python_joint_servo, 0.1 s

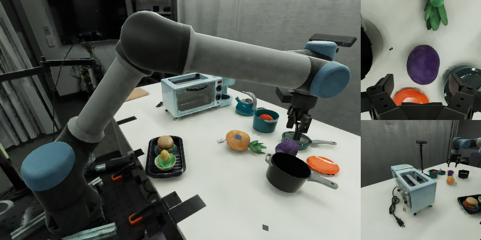R joints -207 -47 61 -103 -90 198, 746 -225 131, -1 0 -100, 70 71 0, 72. Camera 121 -479 512, 44 75 -50, 85 -53 -5
arm.servo_j([-3.608, -0.822, 1.061, -1.799, -1.571, 3.457])
arm.gripper.move(0.072)

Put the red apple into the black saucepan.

arm.servo_j([-3.608, -0.826, 1.059, -1.799, -1.571, 3.457])
